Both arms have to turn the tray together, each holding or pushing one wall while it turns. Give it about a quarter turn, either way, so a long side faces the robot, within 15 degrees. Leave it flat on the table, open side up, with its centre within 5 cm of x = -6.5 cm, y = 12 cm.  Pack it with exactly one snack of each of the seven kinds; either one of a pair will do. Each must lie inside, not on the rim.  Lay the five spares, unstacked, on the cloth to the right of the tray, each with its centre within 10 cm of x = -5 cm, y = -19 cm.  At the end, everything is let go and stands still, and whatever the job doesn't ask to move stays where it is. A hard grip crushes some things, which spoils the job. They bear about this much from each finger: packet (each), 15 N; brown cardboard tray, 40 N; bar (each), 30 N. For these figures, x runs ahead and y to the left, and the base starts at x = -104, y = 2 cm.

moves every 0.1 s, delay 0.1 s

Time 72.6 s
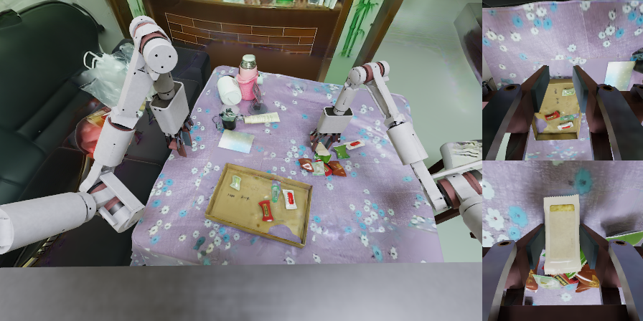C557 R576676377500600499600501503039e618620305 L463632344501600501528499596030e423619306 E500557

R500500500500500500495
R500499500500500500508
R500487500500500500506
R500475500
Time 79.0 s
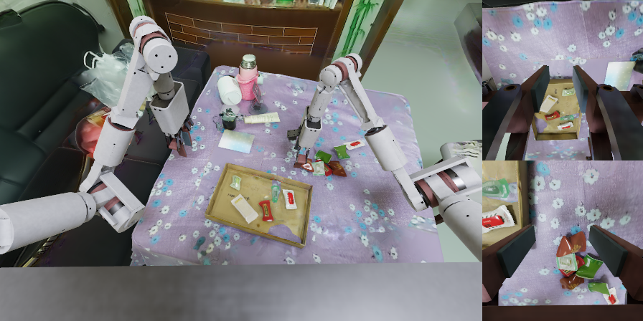C557 R553663358499600500514500599066e608622305 L463632344501600501528499596030e423619306 E500557

R519507508500497499500e510500497
R507502503e504500499
hold
hold
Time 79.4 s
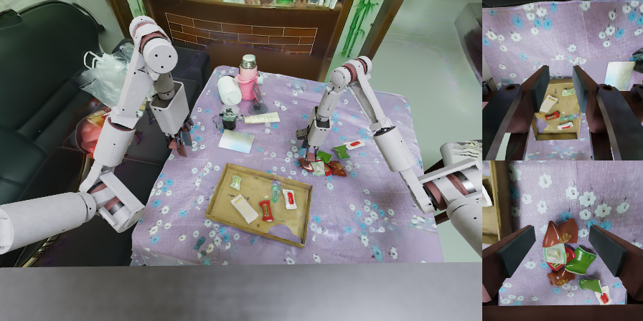C557 R557665361500600500511500599066e612622304 L463632344501600501528499596030e423619306 E500557

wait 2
R500514500e500505495
R499539500e501513486
R500545498499501500500e501515484
R501524497e501508491
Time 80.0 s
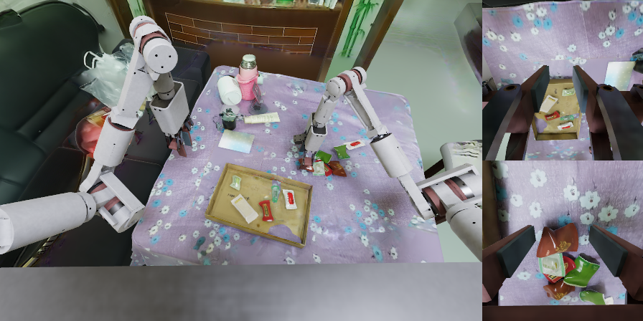C557 R557677361500600500512500599066e612625301 L463632344501600501528499596030e423619306 E500557

R500506498
hold
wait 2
R500499500500500500495
R500499500500500500495
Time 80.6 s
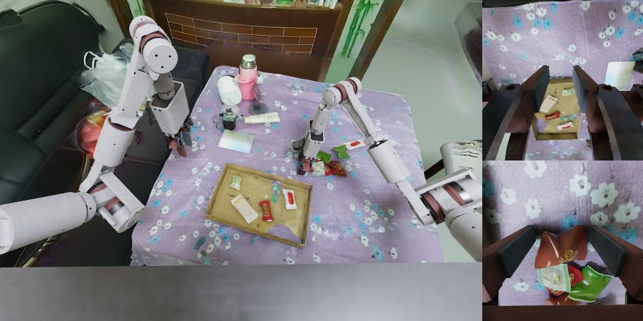C557 R557680360500600499512501599066e612627299 L463632344501600501528499596030e423619306 E500557

R500500500500500500495
R500500500500500500495
R500500500500500500495
R500499500500500500495
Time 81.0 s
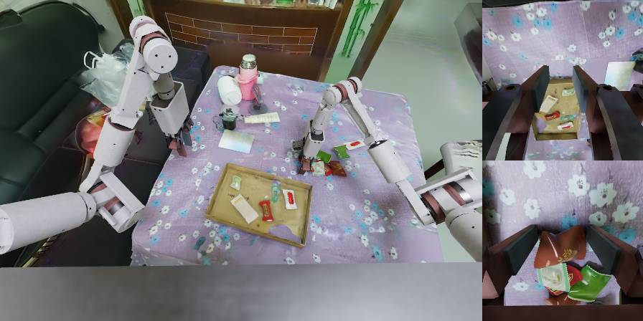C557 R557679361500600499513501599059e612627299 L463632344501600501528499596030e423619306 E500557

R500499500500500500495
R500500500500500500495
R500500499500500500495
R500499500500500500495
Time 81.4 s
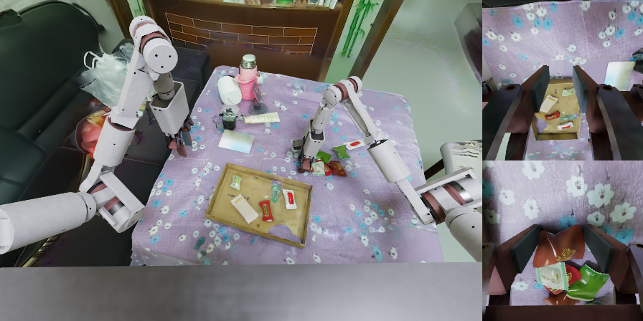C557 R557679361500600500513500599055e612627299 L463632344501600501528499596030e423619306 E500557

R500500500500500500495
R500500500500500500495
R500500500500500500495
R500487500500500500495
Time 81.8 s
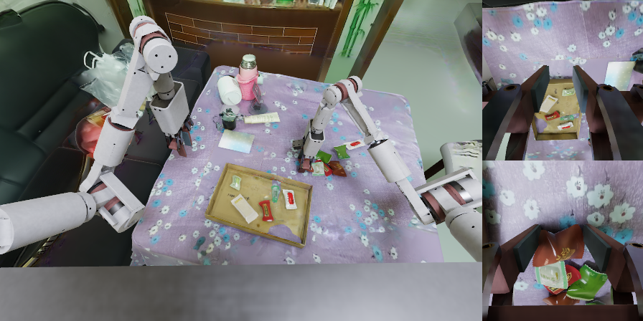C557 R557679361499600500512500599053e612626300 L463632344501600501528499596030e423619306 E500557

R500475500500500500506
R487465493501508500500
R475461485501516500500
R464464480501517501500
